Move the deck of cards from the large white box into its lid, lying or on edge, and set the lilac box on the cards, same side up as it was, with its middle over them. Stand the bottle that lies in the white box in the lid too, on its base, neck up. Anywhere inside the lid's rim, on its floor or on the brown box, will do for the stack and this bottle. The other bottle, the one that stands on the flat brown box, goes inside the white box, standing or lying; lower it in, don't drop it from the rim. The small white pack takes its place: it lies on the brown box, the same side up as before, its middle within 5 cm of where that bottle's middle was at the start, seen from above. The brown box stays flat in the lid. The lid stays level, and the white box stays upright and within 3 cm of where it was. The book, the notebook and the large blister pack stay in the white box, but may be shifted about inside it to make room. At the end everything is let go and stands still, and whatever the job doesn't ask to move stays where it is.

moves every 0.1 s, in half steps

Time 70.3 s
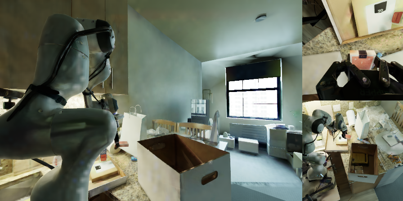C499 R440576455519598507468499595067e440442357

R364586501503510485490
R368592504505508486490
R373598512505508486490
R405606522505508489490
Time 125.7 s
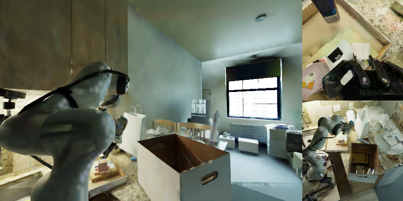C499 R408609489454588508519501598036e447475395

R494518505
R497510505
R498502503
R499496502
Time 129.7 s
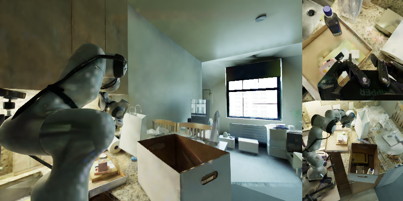C499 R409574490451586511519497598059e447458382

R511494488493502493500
R511516491493502493500
R511520495493502493500
R510514500493502493500
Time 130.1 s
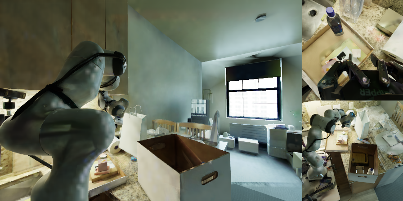C499 R410573488452587510519499598059e447456380

R508510503495502494500
R504506505
R500504507
R497502508
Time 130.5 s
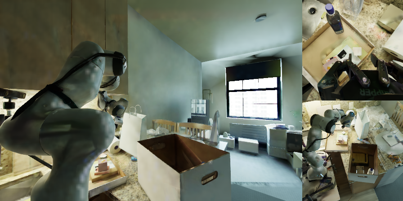C499 R411574488454589509520500598059e447456380

R497502508
R497500508
R497500505
hold
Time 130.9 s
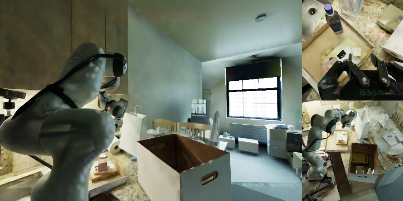C499 R410574489454588509520500598059e447457381

hold
hold
hold
hold
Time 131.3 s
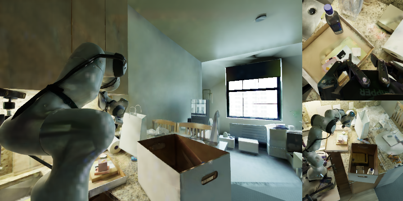C499 R410574489454588509520500598059e447457381

hold
hold
hold
hold
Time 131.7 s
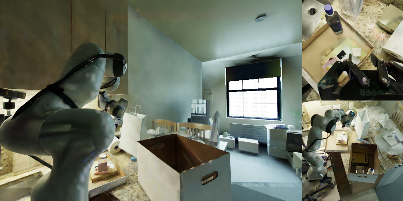C499 R410574489454588509520501598059e447457381

hold
hold
hold
hold
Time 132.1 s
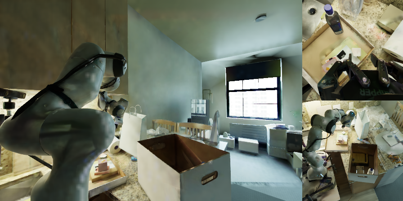C499 R410574489454588509520501598059e447457381

done
